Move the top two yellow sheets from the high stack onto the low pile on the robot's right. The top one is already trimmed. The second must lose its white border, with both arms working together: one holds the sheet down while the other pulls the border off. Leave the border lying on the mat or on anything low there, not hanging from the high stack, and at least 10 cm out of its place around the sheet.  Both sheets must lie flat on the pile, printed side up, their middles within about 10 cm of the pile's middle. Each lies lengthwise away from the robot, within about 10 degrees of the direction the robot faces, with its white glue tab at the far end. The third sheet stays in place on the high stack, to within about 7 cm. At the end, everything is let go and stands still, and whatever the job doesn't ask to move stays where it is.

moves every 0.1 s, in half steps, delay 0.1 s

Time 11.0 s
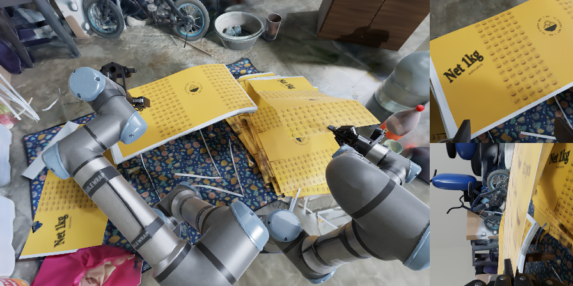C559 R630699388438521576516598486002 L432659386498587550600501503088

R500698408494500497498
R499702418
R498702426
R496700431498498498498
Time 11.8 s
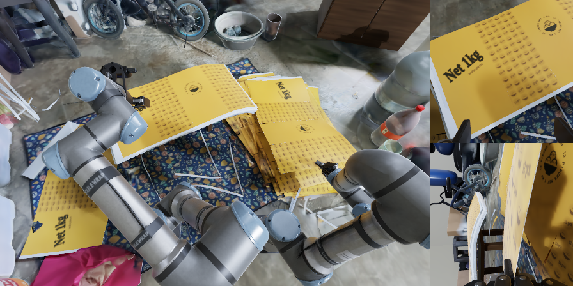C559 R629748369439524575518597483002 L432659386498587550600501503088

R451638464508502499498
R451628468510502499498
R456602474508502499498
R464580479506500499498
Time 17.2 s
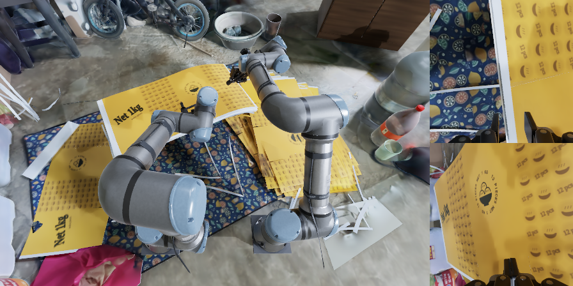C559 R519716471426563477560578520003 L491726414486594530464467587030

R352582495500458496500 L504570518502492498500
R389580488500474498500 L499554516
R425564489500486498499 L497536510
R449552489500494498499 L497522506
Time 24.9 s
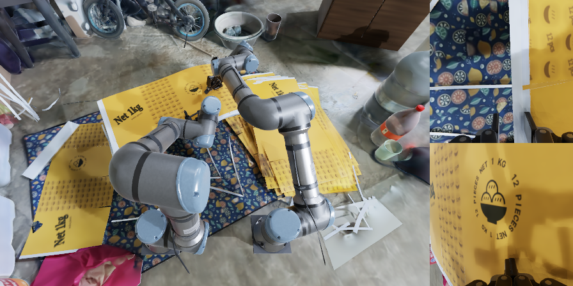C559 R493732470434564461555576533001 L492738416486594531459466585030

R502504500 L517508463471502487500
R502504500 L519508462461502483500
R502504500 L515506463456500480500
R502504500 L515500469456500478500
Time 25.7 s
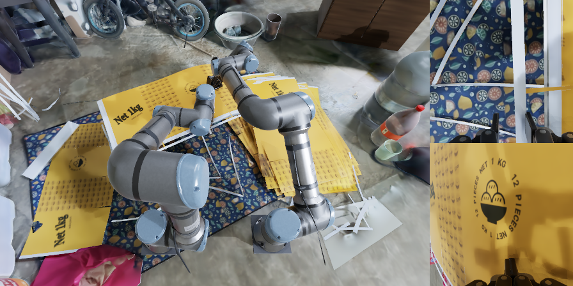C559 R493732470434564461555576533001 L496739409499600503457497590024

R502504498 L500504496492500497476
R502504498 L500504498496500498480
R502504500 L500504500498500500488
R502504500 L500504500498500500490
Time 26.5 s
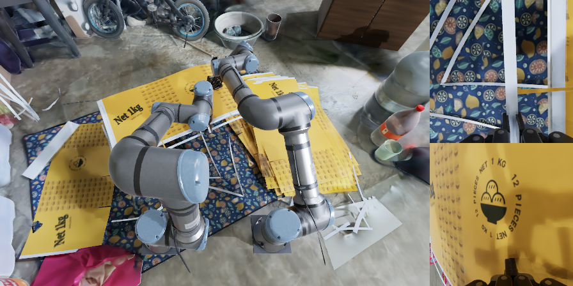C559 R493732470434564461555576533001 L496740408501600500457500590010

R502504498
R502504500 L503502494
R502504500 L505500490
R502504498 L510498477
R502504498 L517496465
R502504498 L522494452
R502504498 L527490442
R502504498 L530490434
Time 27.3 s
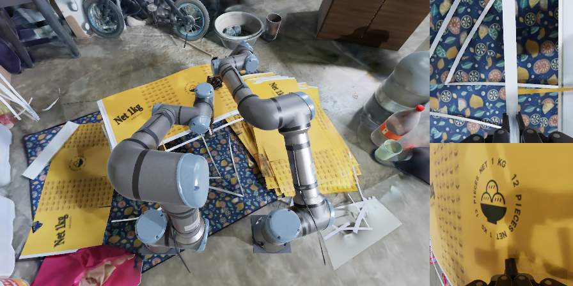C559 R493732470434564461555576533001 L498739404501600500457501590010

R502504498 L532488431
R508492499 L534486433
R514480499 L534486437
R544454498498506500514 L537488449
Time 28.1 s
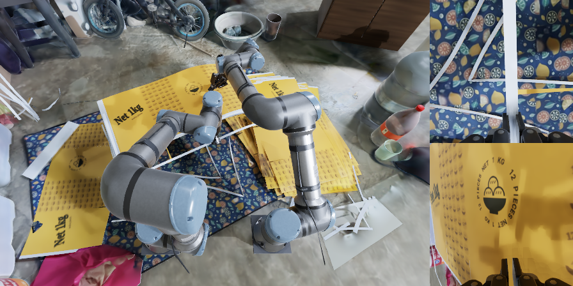C559 R503725470431564466557577528015 L507737392500600499457501590010

R700416483501566508511 L564512522497500508490
R709418480501570508521 L552532521493500515490
R713420478501572508521 L541548518490500521490
R715420479499572508526 L510560503490500525490
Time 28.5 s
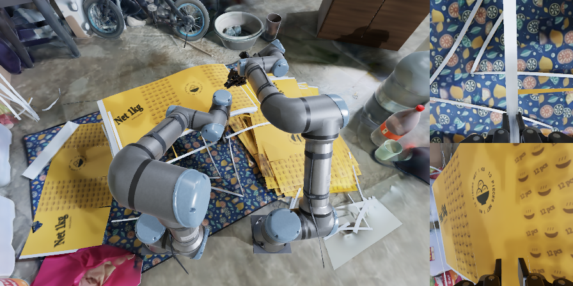C559 R527716468422562486561579511026 L514739395496600497457501590010

R717420477499572508521 L483566490490500527490
R715420479499572508525 L438554471492500519490
R713422478499570508521 L404542453495500514490
R680432482501560506519 L375532439497500508490
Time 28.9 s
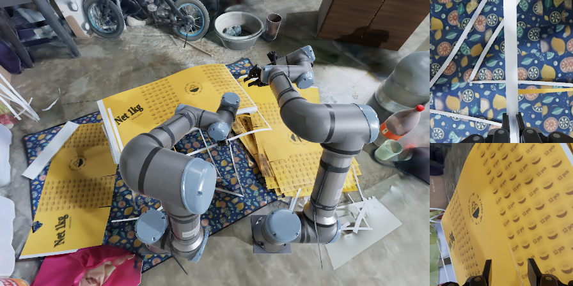C559 R550708466420560507559580495044 L512745394487599493457501590010

R650444483502550504514 L355522431
R601460489502534502509 L350520427
R563474491500520502500 L348524426
R535484495500510500500 L356542429504500496490
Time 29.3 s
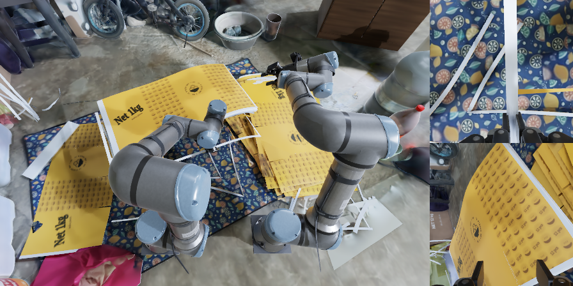C559 R570701464422558525555582482060 L493749385485599492457501590010

R518490498 L363560434505500492490
R508492499 L377586439507500487490
R506494499 L388606444510500483490
R504494500 L404618451510500481490
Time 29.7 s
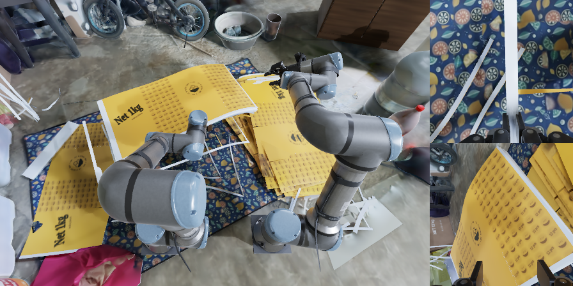C559 R572700464423558527554582481060 L477757378489599493457501590010

R502494500 L417626457512500481490
L441630467510500481490
L458630474510500483490
L475622484507500485490
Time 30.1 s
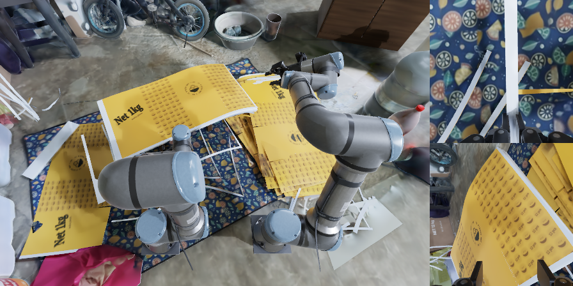C559 R572700464423558527555582481060 L468772373497600498457501590010

L487616489507500489490
L495594494505500490490
L499574494505500492490
L500548496
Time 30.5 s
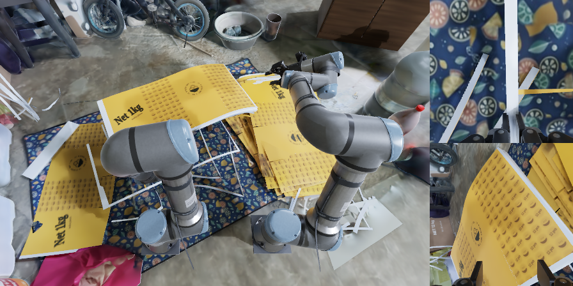C559 R572699464423558527555582481060 L466784372502600500457501590010

L500528496
L500514496
L500506498
hold
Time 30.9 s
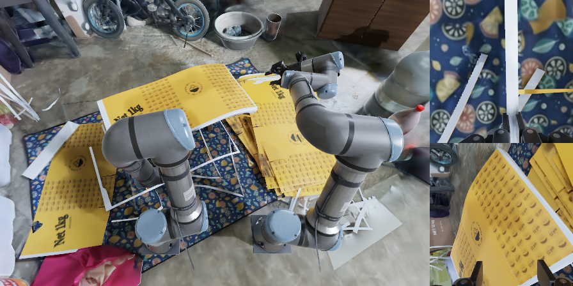C559 R572699464423558527555582481060 L466789372504600501457501590010

hold
hold
hold
hold
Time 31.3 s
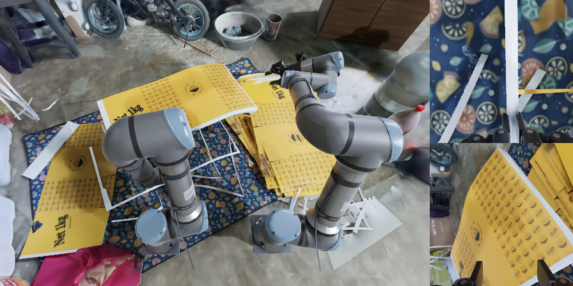C559 R572699464423558527555582481060 L466789372504600501457501590010

hold
R497508494500504502500 L500500500500500502514
R495512488500508504500 L500498500500500502514
R486526473499520508500 L500498500500500502514
R478536458499530512500 L500498500500500500514
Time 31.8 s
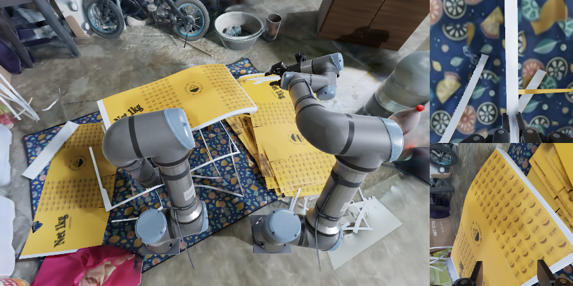C559 R572701464423557528554582480060 L466789372503600501457501590011

R471546441497540516500 L500488502500500500512
R466556429496546518500 L500478502
R463564420496552520505 L498446502
R459568414496556522505 L498418502
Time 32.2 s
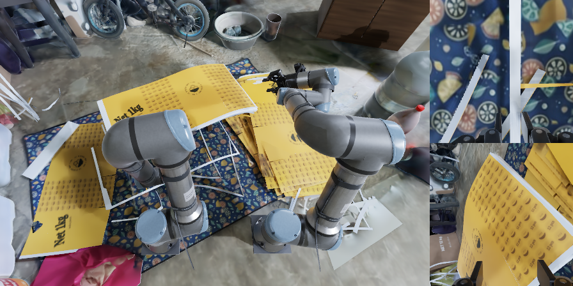C559 R568708457425553540544585470060 L466787372503600501457501590024

R458572408496560522508 L488380499
R456574404496562524508 L480352496
R455578400496566526507 L468328493
R453582396496568526505 L461314491500500502500
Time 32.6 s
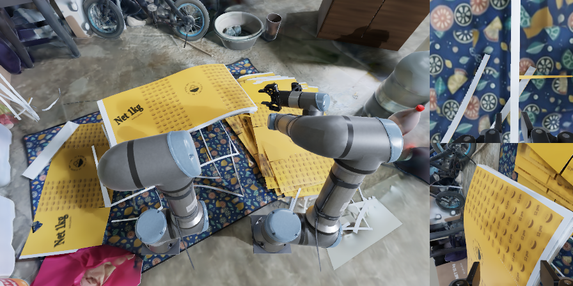C559 R563717446433548557528587459067 L464772372503600501457501590024

R444590403500566526505 L455306488
R436594410504562524500 L453300488
R421594439515548517500 L451298486498498502500
R407592466523536510500 L451296486
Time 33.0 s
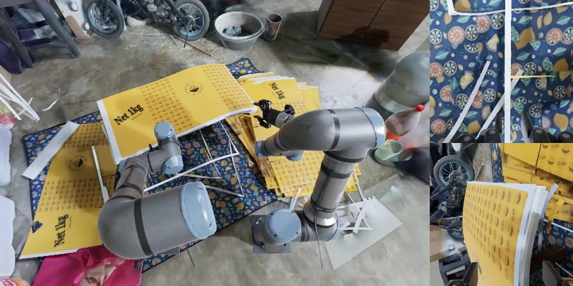C559 R555729435447542573508589455071 L459749371502600501457500590024

R402582497526524502500 L451296486498498502500
R402576524526516498500 L449296486
R413558551520510498500 L451306486500500504500
R423544574514506499500 L453314488
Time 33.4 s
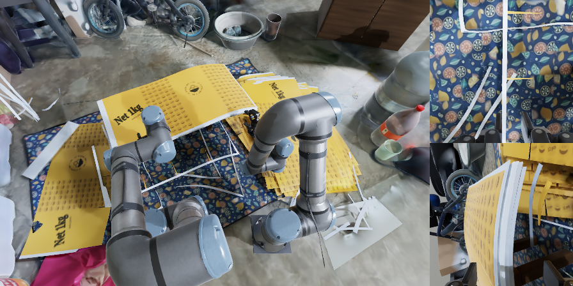C559 R544739435454533582503593464072 L453725370502600500457501590024

R436532587508502499500 L463350489
R444524593 L471382491
R457518581 L480424494
R466514567 L488454497
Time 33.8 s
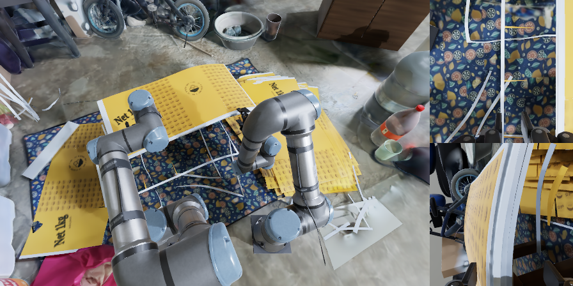C559 R536743446455531584503594467072 L449707369500600500457500590024

R478508544 L492476499
R488506527 L496488500
R493502515 L498494502
R497502508
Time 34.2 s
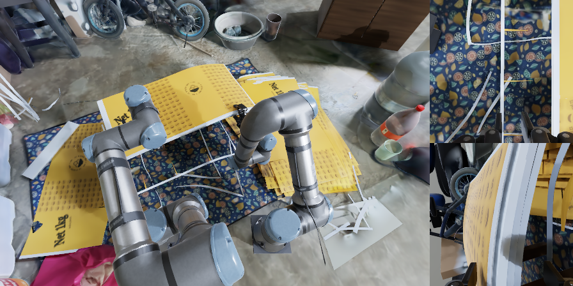C559 R533744450455531584503594467072 L448704368500600500457500590024

R498500504
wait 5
R502506500
R502510500
R500512500
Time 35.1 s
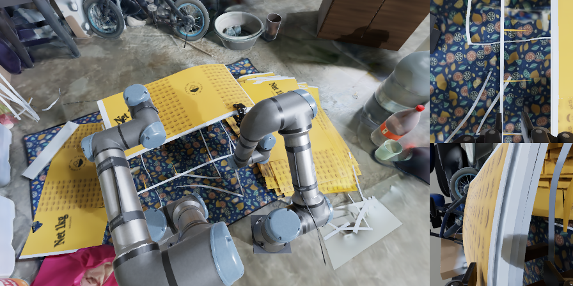C559 R533744451455531584503594467072 L448704369500600500457500590024

R500512500
R502508496500502500500
R505506492
R512504479500510500500
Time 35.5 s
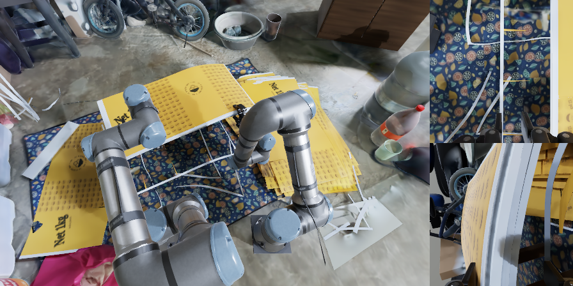C559 R533745451455531584503594467072 L448704369500600500457500590024

R517502465500516502500
R522502452500522502500
R527502442500526500500
R530502436500528500500
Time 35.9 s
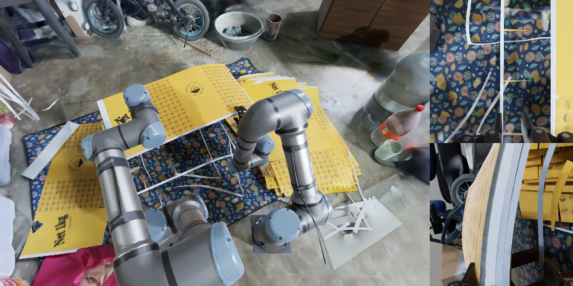C559 R535746448460530586501594467072 L448704369500600500457500590024

R532502435500528500500
R529502440500526500500
R527502446500522500500
R519502462498516500500
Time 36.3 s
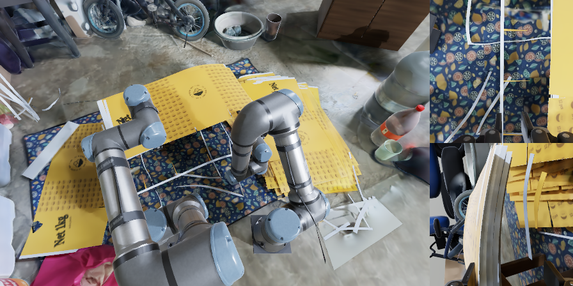C559 R539746440471530591497595468072 L448704369500600500457500590024

R512502475498510500500
R507502485
R503502492
R502500496
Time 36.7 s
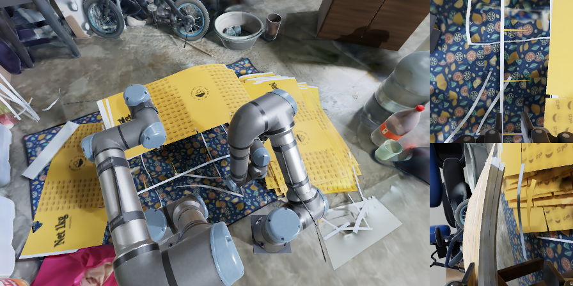C559 R540746437475531592496594467072 L448704369500600500457500590024

hold
hold
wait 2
R500492502508500503494
R500486504514502505494
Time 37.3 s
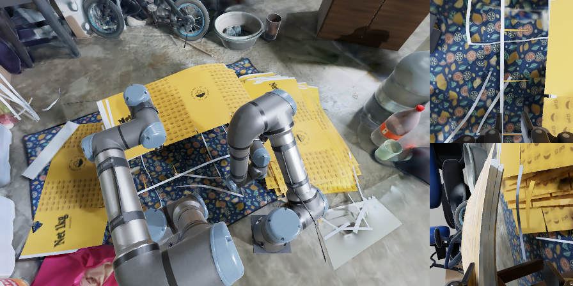C559 R540746436475531592495594467072 L448704369500600500457500590024

R500476504527504508478
R501468506537506511478
R501464506543506512463
R504464504545506514466
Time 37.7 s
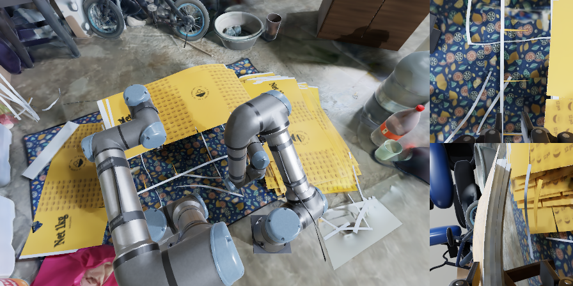C559 R540743437476519595491597478058 L448704369500600500457500590024

R506464503537506511460
R508466501529504509460
R506472501520504506460
R504476500512502503468
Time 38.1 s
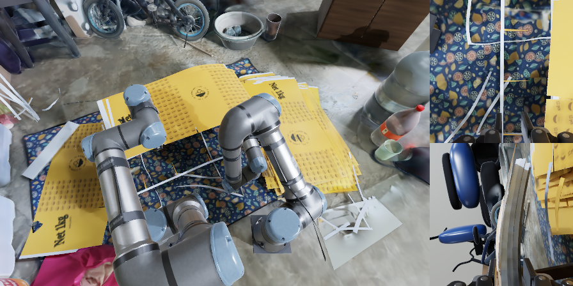C559 R541739437478504597487599493025 L448704369500600500457500590024

R502484500506500503476
R500488500504500500486
R500478502504500496495
R502466502507502493500
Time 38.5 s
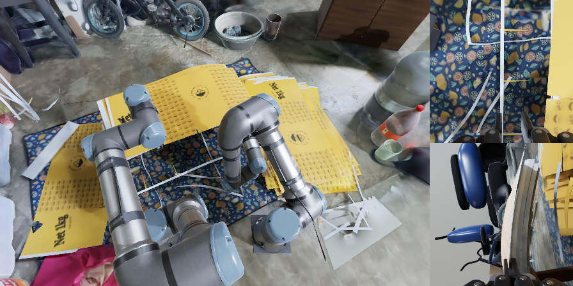C559 R541737437478501598486599496003 L448704369500600500457500590024

R504426502514504481500
R504390502521506470500
R508350503526512460498
R510320503530516452498
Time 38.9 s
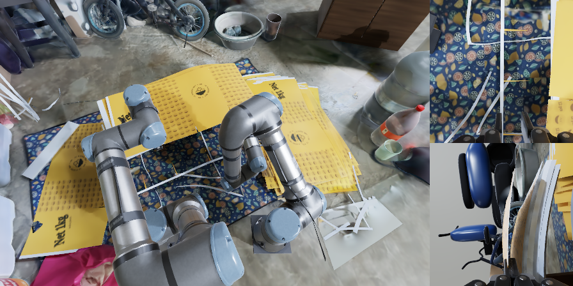C559 R542730437480498598493600501003 L448704369500600500457500590024

R518292506529530448498
R525272510527544448498
R535256513525560448498
R541244516524572450498
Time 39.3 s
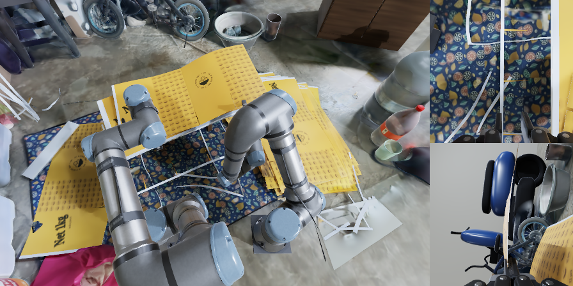C559 R544703439492488599517598513003 L448704369500600500457500590024

R553240517522580454498
R563238518518584457498
R583248517513588463498
R597256516509588469498
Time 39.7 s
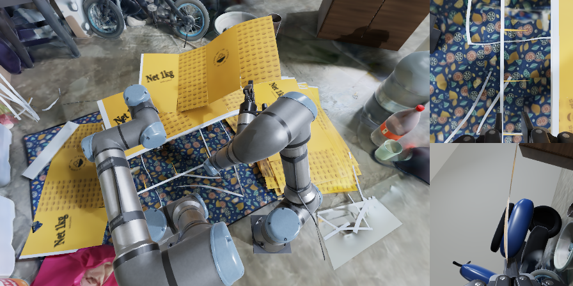C559 R550672441522477595541590512003 L448704369500600500457500590024

R613272514504588476498
R623288513502584482498
R630306511501580486498
R630320511501576490498
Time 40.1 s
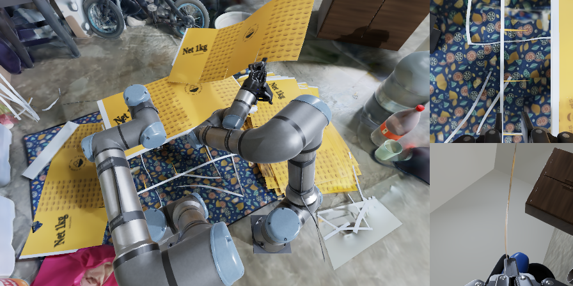C559 R563645444552471581552585497003 L448704369500600500457500590024

R622340509501572492498
R614358506500570496498
R606382501502568498498
R598400499502566502498
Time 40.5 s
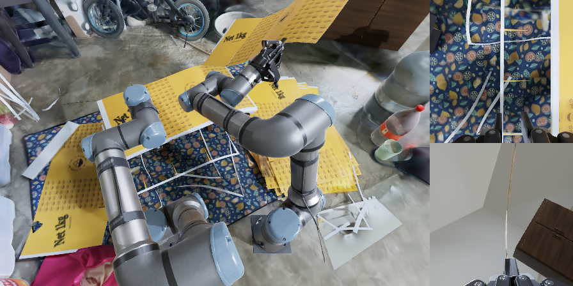C559 R577626445572469562552584482003 L448704369500600500457500590024

R593422494503566506498
R587438490505566510498
R586456481509570517498
R586470475510574521498
